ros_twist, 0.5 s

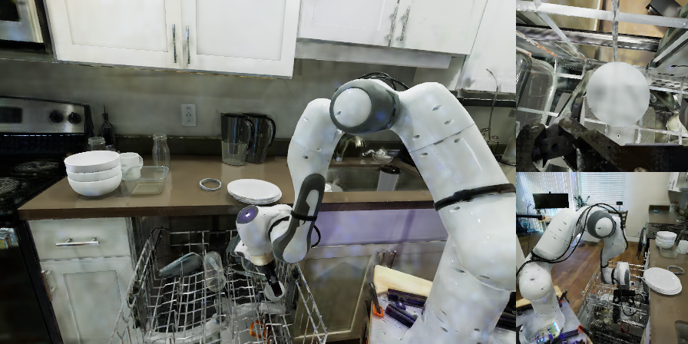R 446 -122 -250, -18 -34 -92, -69 71 -12, 85. Camera 224 544 419, 40 -85 -34, -89 -44 6

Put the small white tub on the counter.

twist: {linear: {x: 0.001, y: 0.000, z: 0.001}, angular: {x: 0.00, y: 0.00, z: 0.01}}
gripper: {position: 0.085}
